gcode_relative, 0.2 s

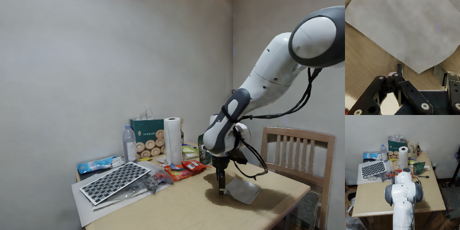R 627 -104 17, -1 0 -100, -70 72 0, 61. Camera 170 464 474, 81 -57 -15, -58 -81 -5

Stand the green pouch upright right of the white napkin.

G91 G1 X2.3 Y2.2 Z21.0 A0.0 B-0.1 C-0.3 S60.0
